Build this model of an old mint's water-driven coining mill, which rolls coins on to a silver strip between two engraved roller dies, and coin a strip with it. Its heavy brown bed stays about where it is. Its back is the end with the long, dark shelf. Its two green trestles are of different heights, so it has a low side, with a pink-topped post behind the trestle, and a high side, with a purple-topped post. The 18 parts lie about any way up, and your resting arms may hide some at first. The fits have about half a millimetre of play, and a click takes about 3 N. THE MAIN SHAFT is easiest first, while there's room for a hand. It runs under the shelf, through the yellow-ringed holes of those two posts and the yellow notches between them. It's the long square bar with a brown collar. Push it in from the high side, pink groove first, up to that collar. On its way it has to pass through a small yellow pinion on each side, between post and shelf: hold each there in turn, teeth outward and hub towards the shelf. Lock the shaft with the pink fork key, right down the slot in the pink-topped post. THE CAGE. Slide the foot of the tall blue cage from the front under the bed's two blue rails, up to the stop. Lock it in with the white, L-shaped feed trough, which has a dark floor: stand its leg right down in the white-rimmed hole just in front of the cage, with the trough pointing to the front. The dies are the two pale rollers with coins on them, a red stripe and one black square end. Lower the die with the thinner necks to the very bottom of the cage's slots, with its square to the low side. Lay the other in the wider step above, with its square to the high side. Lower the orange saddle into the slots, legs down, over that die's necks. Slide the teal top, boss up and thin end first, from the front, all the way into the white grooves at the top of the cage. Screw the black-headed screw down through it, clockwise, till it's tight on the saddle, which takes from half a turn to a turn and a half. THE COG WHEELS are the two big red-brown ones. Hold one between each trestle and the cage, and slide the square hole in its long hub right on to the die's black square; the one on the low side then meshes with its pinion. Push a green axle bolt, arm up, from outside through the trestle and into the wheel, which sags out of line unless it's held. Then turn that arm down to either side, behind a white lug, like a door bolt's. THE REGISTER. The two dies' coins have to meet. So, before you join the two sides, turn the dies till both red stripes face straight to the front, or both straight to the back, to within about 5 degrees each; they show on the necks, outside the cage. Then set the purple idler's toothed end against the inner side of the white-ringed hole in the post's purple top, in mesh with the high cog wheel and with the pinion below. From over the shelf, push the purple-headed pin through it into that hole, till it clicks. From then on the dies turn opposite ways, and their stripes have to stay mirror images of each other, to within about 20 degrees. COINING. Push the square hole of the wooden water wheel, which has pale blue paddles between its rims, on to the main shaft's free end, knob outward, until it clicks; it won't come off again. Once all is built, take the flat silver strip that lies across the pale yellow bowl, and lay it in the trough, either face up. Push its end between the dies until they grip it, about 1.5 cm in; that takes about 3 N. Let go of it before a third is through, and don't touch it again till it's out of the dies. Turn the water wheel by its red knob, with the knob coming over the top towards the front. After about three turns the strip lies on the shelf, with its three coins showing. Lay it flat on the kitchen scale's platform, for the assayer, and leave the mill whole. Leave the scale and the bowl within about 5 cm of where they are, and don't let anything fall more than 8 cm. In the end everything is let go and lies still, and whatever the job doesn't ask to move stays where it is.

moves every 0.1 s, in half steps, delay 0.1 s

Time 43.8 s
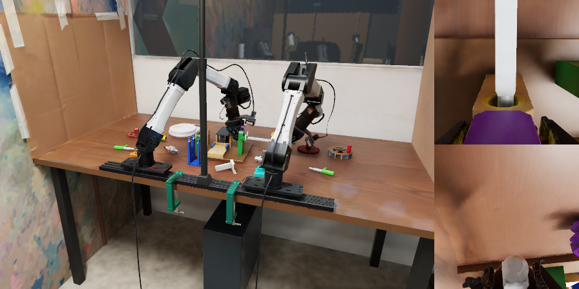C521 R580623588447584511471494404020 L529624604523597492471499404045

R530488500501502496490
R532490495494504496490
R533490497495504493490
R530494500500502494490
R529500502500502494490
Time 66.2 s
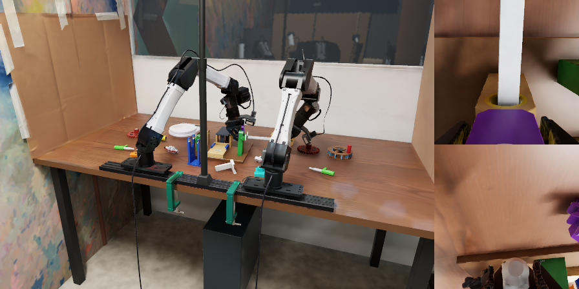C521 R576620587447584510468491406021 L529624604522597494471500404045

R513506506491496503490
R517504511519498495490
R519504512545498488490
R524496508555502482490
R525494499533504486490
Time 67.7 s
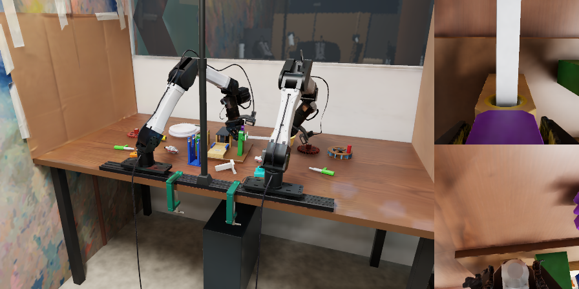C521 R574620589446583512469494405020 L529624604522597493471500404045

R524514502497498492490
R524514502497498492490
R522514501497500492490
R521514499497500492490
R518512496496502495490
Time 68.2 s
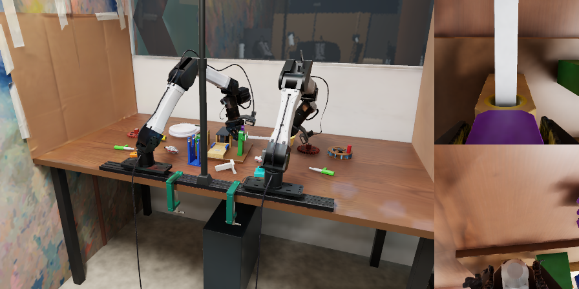C521 R574620590446583512470494405020 L529624604522597493471500404045

R517512494496502495490
R515510495496502495490
R512508493496500495490
R511508494496502495490
R511506494498500494490
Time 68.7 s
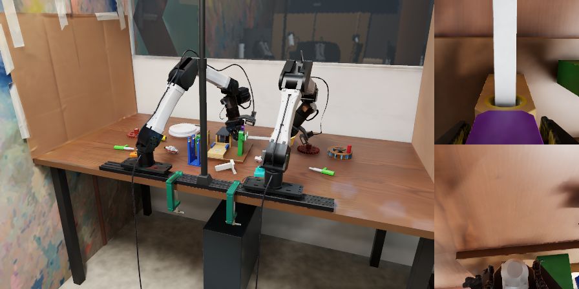C521 R574621590446583512471494405020 L529624604522597493471500404045

R511506494496500495490
R511506494
R511506494
R511504494
R509504495
R509504495
R509504495
R509504495
R508502497
R508502497
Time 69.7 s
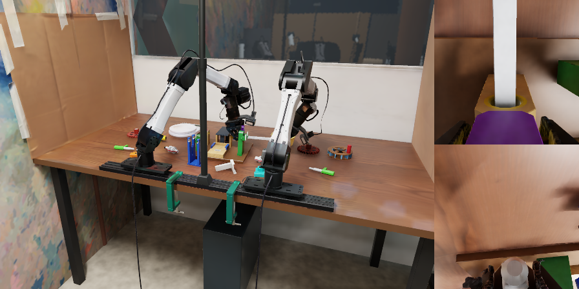C521 R575621590446584511470494405020 L529624604523597493471500404045

R506502498
R504502499
hold
hold
R496500499
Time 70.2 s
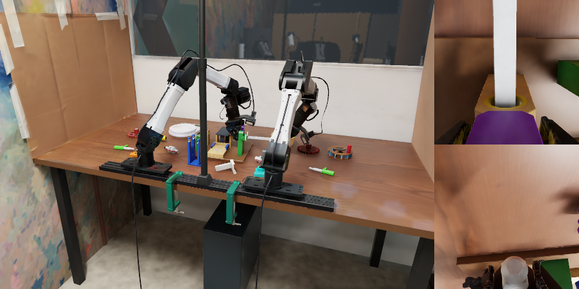C521 R575622590448585511470494405020 L529624604523597493471500404045

R487498500
R483498500
R479498501
R475498503
R471498502
R469498503
R465498504
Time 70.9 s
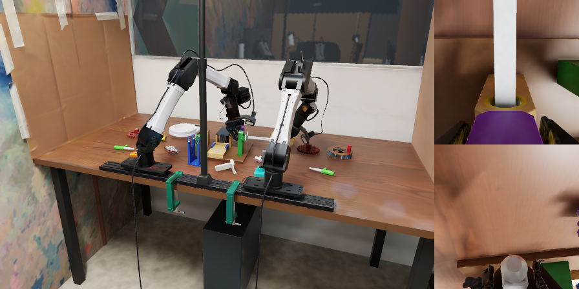C521 R576622590449585510470493405020 L529624604523597493471500404045

R465496504
R466496506502502506490
R468496505502502506490
R468494505502502506490
R466492506502502506490
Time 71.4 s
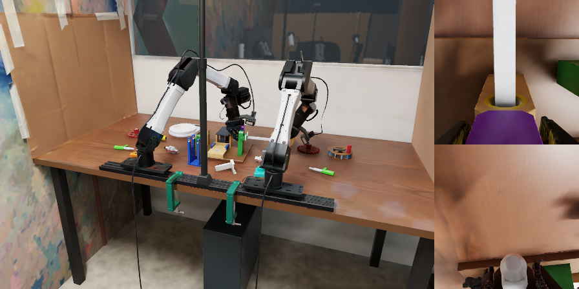C521 R576622590450586510470494405020 L529624604523597493471500404045

R467492503503502508490
R467492503503502508490
R468490505501500508490
R469490507502500510490
R471488508503498509490
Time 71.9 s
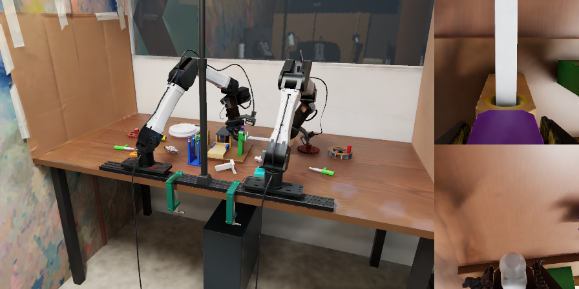C521 R576623590451587510468493405021 L529623604523597493471500404045

R471488508504498511490
R471488508505498513490
R471488508507498512490
R471488508507498512490
R471488508507498512490
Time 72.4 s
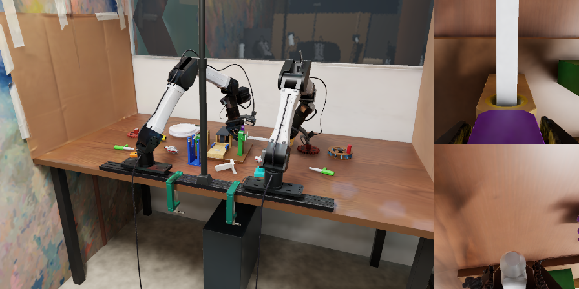C521 R576623589453588509468493406021 L529623604523597494471500404045

R472486510507498512490
R474486510507496512490
R474488510507496512490
R474486510507496512490
R474486510507496512490
R474488510507496512490
R474488510507496512490
R483490506503498509490
R492494503503500508490
R493494505505500507490
R497496503504500505490
R500498500
R506498500501500504490
R513500500501502502490
R513498500503500503490
R513496500504500505490
R511490500505498509490
R509486501507498512490
R511486502509498512490
R511486502509498512490
R508486504509496512490
R508486504509496512490
R508486504509496512490
R508488504509496512490
R509490507510496509490
R507490508509496507490
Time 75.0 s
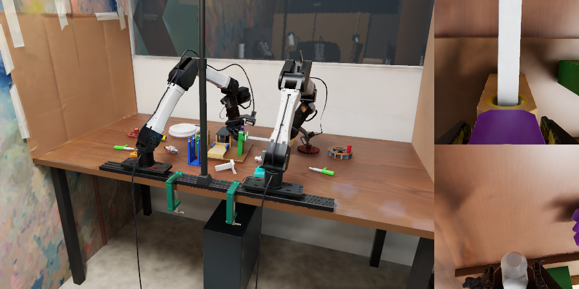C521 R576623589450586508468491406021 L529623604522597494471500404045

R506490506508498504490
R502494506
R499496504
R499498503
R499498503
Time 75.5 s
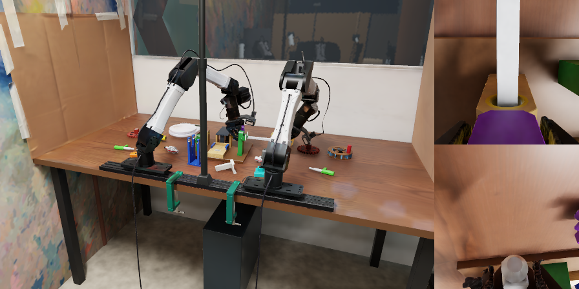C521 R577622589448585511470494405020 L529624604522597494471500404045

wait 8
R494498502
R492498503500498500490
R492498503
R497498503
R497498503
R497498503
R491498503
R484496504
R484496504
R481498505
R476498504
R474498505
R473498508
R473498508
R473498508
R473498508
R473498508
R474498505
R474500505
R474500505
R474500505
R474500505
R474500505
R474500505
R474500505
R474500505
R481500505
R486500503498500501490
R492500503
R496502501
R500500500
R504500499502500499490
R504500501
hold
hold
hold
hold
L498498501497498499490
L496496499
R496500499493500505490 L497496499
R487498500484500510490 L499496496
R486498507492500507490 L499496498
R484504508501498504490 L499496496
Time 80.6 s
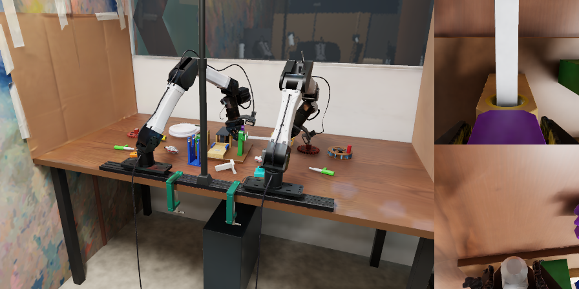C521 R577621590448585509470492405020 L529624604522597494471500404045

R484506508513500502490 L499496496
R481506505519500500490 L499496498
R476502498510502503490 L499496498
R473502497498502505490 L499496498
R473502497482502509490 L499496498
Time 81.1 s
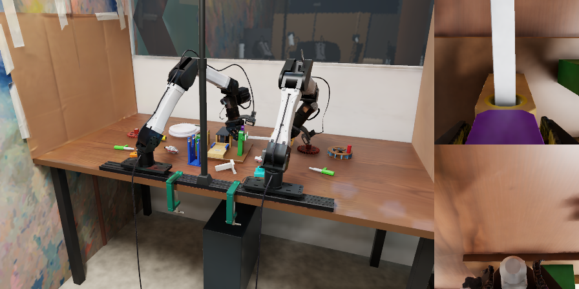C521 R577621591450585517471502404021 L529624604522597494471500404045

R473502497472502512490 L499496498
R473502501476500511490 L499496498
R474508505484500510490
R473508508500500506490
R474508510512500504490
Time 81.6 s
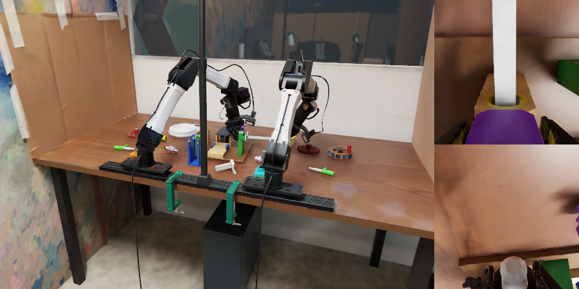C521 R576620590449586510470493405020 L529624604523597493471500404045

R469508507514498503490 L502496499
R468504505511500502490
R468502501498500505490
R467502497484500508490
R468502499484502508490
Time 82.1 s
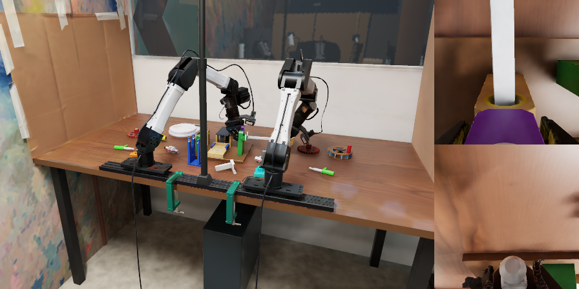C521 R575621591450585516471501404021 L529624604523597493472499404045

R472504504488500509490
R476506504493500509490
R476506504493500509490
R476506504495498508490
R479506506495498508490 L501496502
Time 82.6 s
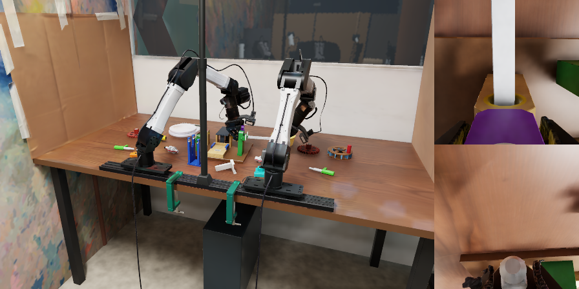C521 R574621591450586514470498405021 L529624604523597492472499404045

R479506506496498508490
R481506505496500508490 L499498503
R482504502498500505490 L501498502
R482504502 L499498503
R482504502
R484504502
R482504502
R482504502
R482504502
R484504502
R484504502
R482504502
R485506501486500509490
R491506499474500511490
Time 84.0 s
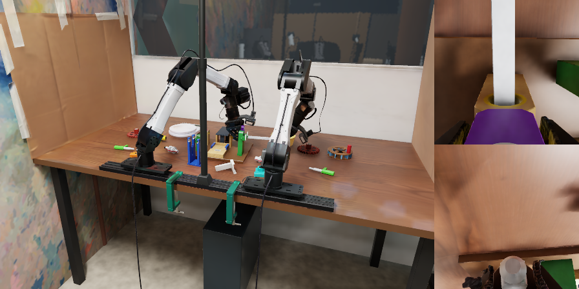C521 R574621591449585511470495405021 L529624604523597493472499404045

R490506502490498508490
R489502506509498501490
R489500504526498495490
R490498502535500492490
R486492497522502496490
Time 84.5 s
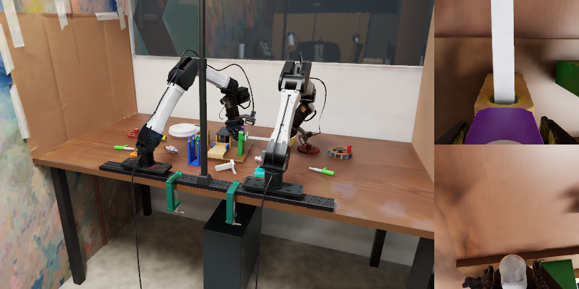C521 R573623592448584512471495404021 L529623604523597493472499404045

R487490492504502501490
R487490492485502505490
R487490492469500509490
R492494501475500507490
R505504502485498501490
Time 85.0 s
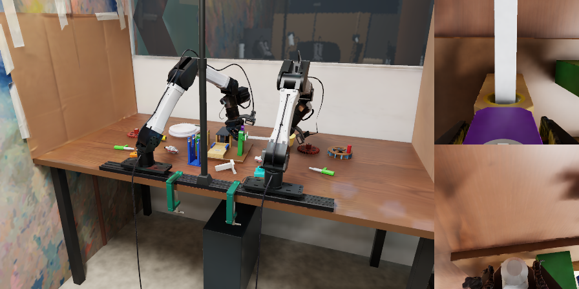C521 R570621591445583508471490405021 L529623604523597493472499404045

R509504501509500495490
R509504501524502491490
R505502496528502490490
R502494493524504489490
R501494491502504495490
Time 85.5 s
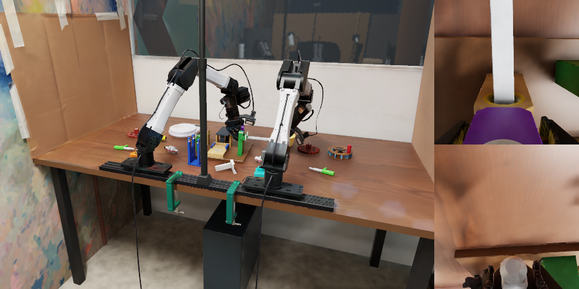C521 R570623592446583515471498404020 L529623604523597493472500404045

R497494492485500499490
R499496496485500499490
R505500502495498498490
R514502497
R518502496
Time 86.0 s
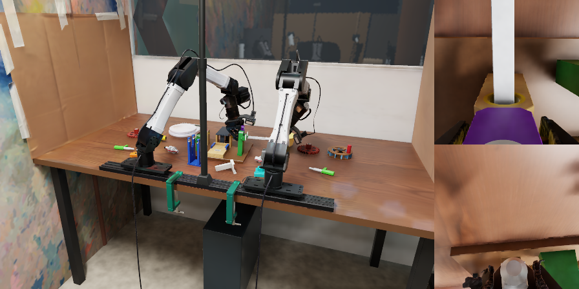C521 R568622593445583512471494404020 L529623604523597493472500404045

R518502496
R518502496
R517502494
R518502496
R515502495
R511502496
R511502496
R511502496
R509502497
R509502497
R509502497
